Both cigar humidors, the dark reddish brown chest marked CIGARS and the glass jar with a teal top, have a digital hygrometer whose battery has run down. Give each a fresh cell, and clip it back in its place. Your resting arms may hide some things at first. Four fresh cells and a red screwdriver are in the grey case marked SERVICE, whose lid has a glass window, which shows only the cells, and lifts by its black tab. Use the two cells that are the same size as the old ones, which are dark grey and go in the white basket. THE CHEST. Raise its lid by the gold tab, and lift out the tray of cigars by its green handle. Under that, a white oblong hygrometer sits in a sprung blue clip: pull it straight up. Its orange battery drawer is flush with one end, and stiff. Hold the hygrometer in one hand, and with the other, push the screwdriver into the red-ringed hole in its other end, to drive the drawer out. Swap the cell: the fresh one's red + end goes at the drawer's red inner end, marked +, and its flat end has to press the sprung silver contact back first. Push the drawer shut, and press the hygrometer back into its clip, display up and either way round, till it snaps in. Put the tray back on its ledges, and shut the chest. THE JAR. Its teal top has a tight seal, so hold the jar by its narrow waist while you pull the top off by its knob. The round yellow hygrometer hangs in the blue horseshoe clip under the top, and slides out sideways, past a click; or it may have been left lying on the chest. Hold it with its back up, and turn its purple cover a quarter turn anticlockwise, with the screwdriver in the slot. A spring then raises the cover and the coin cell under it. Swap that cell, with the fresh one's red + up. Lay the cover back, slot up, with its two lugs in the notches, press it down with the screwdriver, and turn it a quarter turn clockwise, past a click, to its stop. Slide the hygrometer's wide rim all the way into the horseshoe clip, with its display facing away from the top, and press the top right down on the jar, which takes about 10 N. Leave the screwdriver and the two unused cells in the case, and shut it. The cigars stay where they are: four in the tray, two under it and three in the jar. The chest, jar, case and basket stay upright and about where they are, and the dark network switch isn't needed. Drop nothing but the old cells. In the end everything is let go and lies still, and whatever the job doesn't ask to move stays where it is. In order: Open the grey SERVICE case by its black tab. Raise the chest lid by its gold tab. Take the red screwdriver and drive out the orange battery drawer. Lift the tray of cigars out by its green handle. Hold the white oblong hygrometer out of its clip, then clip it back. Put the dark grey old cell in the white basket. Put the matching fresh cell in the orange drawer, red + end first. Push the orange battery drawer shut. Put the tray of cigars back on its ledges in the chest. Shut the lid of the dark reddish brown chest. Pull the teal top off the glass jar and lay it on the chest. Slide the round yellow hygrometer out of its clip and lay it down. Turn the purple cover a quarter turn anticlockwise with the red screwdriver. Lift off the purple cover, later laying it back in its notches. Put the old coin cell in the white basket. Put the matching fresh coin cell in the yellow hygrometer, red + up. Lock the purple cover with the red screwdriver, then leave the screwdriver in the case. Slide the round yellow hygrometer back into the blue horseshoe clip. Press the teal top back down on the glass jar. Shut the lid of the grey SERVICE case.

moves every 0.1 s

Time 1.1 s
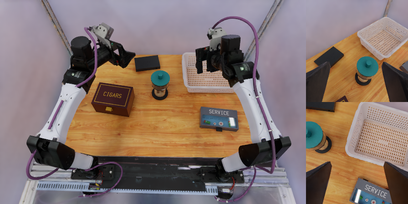C559 R553658397477552582596499527085 L471641399570507571572491431084

R504510493499505505500 L494511496495496496500
R509521486498511511500 L489521492490491492500
R513528480497516516500 L484529488486487488500
R516518479501520519500 L480522487487484485500
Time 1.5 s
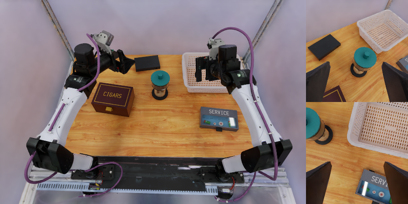C559 R554669392479559578597505523085 L470651397567514573574481436084

R517507483504522520471 L479514487489482483471
R517507485505523521471 L478513489490482482471
R517511487504523521479 L477515491489481482479
R517515487503524521500 L476517492488481482500
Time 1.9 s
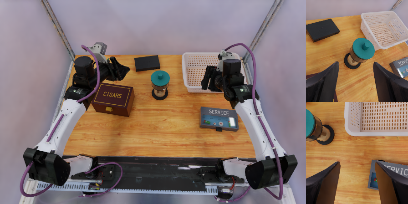C559 R559679383485559580597524500056 L465661391556519581579460454056

R517516487503524521500 L476518492488481483500
R517516487503523521500 L476518492488481483500
R518515487503523520500 L476519491488481483500
R518516487503523520500 L476521491487480483500
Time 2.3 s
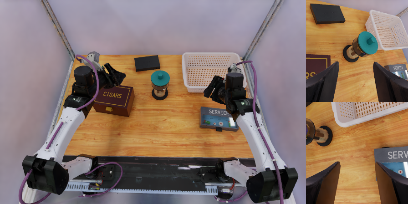C559 R563687377491560580591538482056 L460669388546524585579446472056

R516517487503523520500 L476523490486480483500
R516519486502523520500 L476525490485481483500
R517519486502523520500 L476528489485481483500
R517519486502523520500 L476530489484481483500
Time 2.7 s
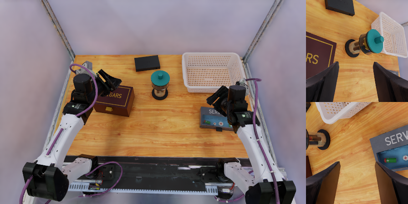C559 R568698369497562579575553461056 L454679384534532588572431497056

R517520486501523520500 L478531488484481483500
R516521486501522520500 L478529488484481483500
R515522486501522520500 L478530488484481484500
R514523485501521520500 L478530487484481484500
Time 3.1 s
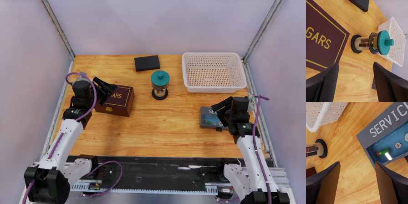C559 R574708362505564576554562444056 L448689380525543587560423521056

R512523484501520520500 L478531487484481484500
R512523484501520520500 L478532486484482484500
R512524484500520520500 L478532486484482484500
R511525484500519520500 L479533486484482484500
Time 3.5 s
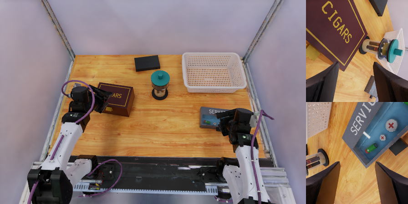C559 R579717356509567573530569434056 L442699377517554582544421543056

R510524484499518520500 L483530486485484485500
R508522485499515518500 L486526487486486486500
R505518488499512516500 L489521489489488487500
R501511492499507511500 L494513493492492490500
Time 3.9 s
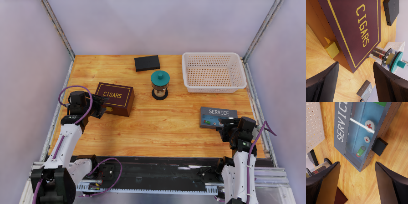C559 R583724351511570571507571430056 L436707374512563577528423558056

R499510493499506510500 L496513493493494491500
R499509493499505508500 L497511494494495492500
R501510492499506508500 L496512494494495493500
R502510492499505507500 L496513494494495494500
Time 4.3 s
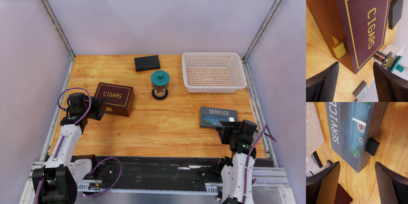C559 R583727349511570570500571429056 L435709372512565575521425562056

R501509493499504507500 L497512495494496494500
R500509493499504507500 L497511495494496494500
R499509494498504507500 L496511495494496494500
R499508494499503506500 L497510495495496495500
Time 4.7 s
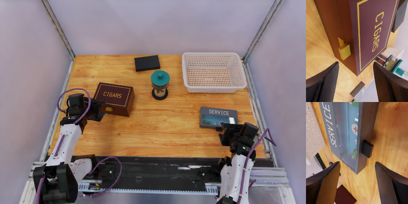C559 R584729348511571570493571430056 L434712372511568572516427566056

R499506496499502505500 L498508496496498496500
R498504497499501504500 L500506496497499496500
R497502498 L500504497498499497500
R497502499 L500503498498499497500
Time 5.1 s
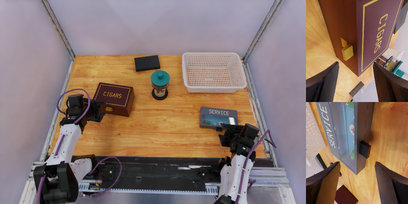C559 R585729347511571570491570430056 L433713371511569572514428568056

R498502499 L501503498498499497500
R498502499 L500502498
R498502499 L500502498
R499501499 L500502498
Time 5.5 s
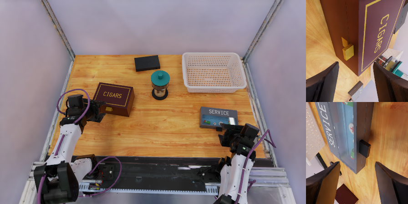C559 R584730347509571570490570429056 L433713371512569571512428568056

L501502499
L501502499
hold
hold
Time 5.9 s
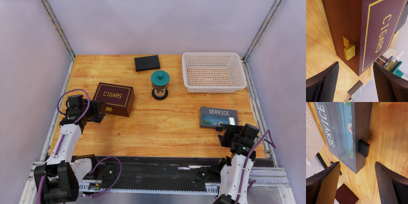C559 R584730347509572569489570429056 L434714370512570570511429569056

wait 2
R502508504 L502507504
R503516509500501499500 L505515508501499501500
R504519514 L506519513
R507513520503502498500 L506515518503498501500
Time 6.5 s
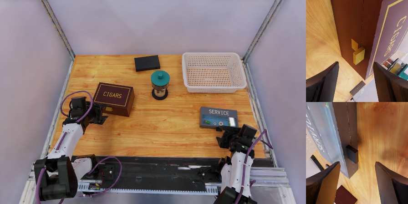C559 R583737347506576565486565425056 L436720370514573567510432572056

R509501527506501496500 L502503525505497502500
R512493531508502494500 L500496529506497503500
R510490526508501494500 L498493523506497503500
R509489519507501494500 L497493517504497503500
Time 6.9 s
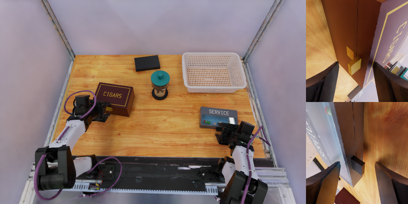C559 R584739352505575566485566426056 L437722375514571569509430571056

R509481512504501494500 L496477514503498503500
R507473509502501495500 L497461514501498504500
R507463510501501495500 L498446518500498504500
R506457511500500496500 L499439520500499504500
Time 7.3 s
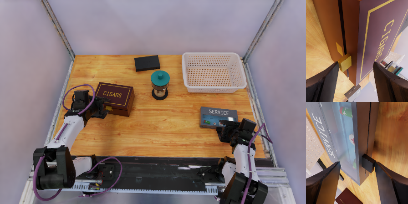C559 R585734353507575566485566427056 L437715377513574566510432573056

R504460510498500497500 L500439524500499503500
R504459513499500497500 L501439530501499502500
R504460517499500496500 L502440537503499502500
R505460519500500497500 L503440543505498503500
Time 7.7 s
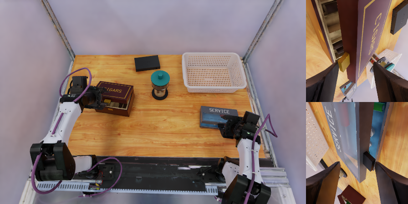C559 R585725355507578562486562423056 L438703382513579560511439578056

R506460524500501497500 L504443550506498503500
R507459528501501497500 L504447553505498503500
R508459534500501497500 L503455553504497503500
R509459539500501497500 L503463551502497503500
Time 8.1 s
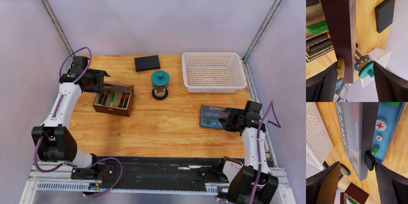C559 R586718360505583556486556418056 L440690396513579560512438578056

R509466534502502497500 L501472536502497503500
R509469537500502496500 L501477537502497503500
R509472539497502497500 L502481539501497503500
R509476535498502496500 L501482535502498503500
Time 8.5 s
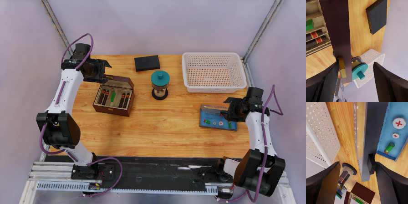C559 R587713368504585552485552416056 L441686405513580559511440579056

R510478540497502497500 L502486540502498504500
R509483538495502497500 L502491539500498504500
R508484534495501497500 L501492534500498504500
R508488536495501496500 L501495535501497504500
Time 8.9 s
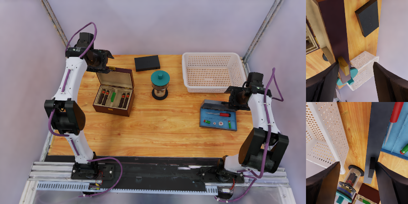C559 R589709381502589545485545412056 L443684419513580558511441580056

R507492530495501496500 L500498529500497504500
R507494529494501496500 L500499529499497504500
R506494523496501496500 L499498524500498504500
R505497517496501496500 L498496512501498504500
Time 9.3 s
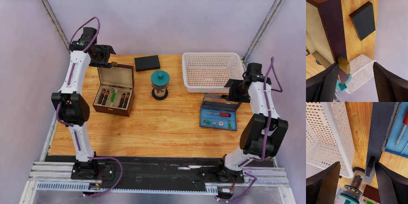C559 R590708389502591540484540410056 L444685427513581557511442581056

R504498514495501496500 L497494503501498504500
R505498515495501496500 L497493500501498504500
R504498515496501496500 L496493500501498504500
R504498511497501496500 L496493500501498504500
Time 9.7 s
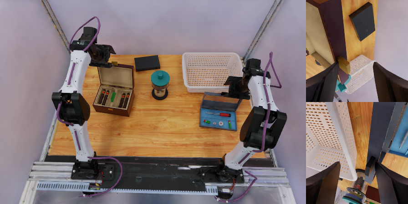C559 R591709393501593537484536408056 L444686427512581557511442581056

R503497509497500496500 L496493500501498504500
R503497509497500496500 L498494501501499504500
R503498511497500496500 L500495502
R503497509498500495500 L501498502
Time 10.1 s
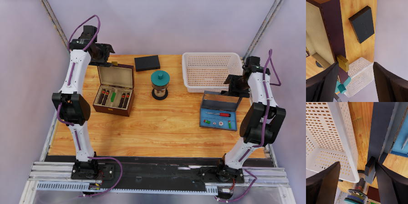C559 R592710395501594534483533407056 L443684427508581557511442581056

R502496506499500495500
R501495503499500495500 L500502501
R501495502500500496500
R501495502500500496500
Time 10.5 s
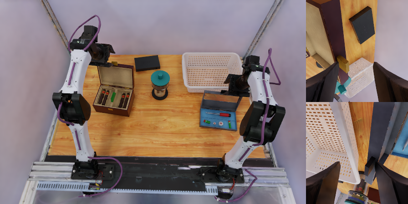C559 R592710396502594533483533407056 L443684427508582557512442581056

R500495502500500496500
R500495502500500497500
R500496502
R501498501
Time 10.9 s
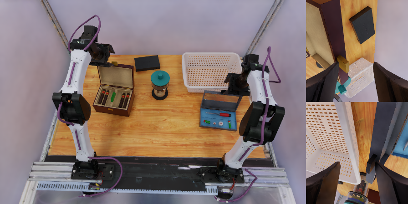C559 R592709396504594533484533407056 L443684427508582557512442581056

hold
hold
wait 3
R498489491499500500500 L500489493501502500500
R496478483498500500500 L499479485501504501500
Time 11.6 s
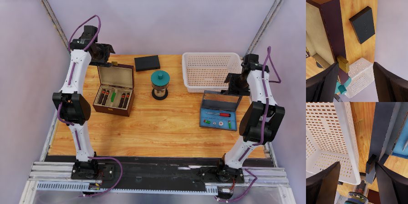C559 R592709396504595532484532407056 L443684427508582557512443581056

R494478469494500501473 L499474480501509505500
R493480457491500501473 L499470475502513507500
R494484460492499501480 L499475478502511506500
R497498459490499501500 L499483477501513508500
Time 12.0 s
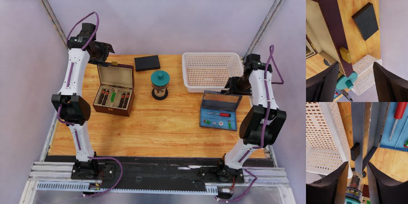C559 R590705388503597525484525405029 L443680424508582556523443579056

R501514459488499501500 L499485477501515509500
R502524458486499502500 L499484478502516509500
R505533460486499502500 L500483477503517509478
R509535466488499501500 L500484477504517509478
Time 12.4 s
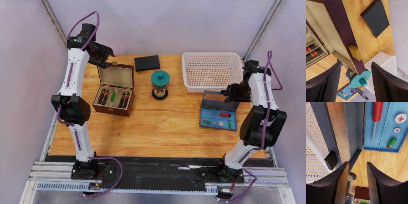C559 R590711380501599514483514402029 L443681420509584554537447576050

R511539471489499501500 L500486476504518510484
R511543478491499500500 L500493475503518510500
R512547486493499500500 L500500477502518510500
R513552490493498500500 L499504479502517510500
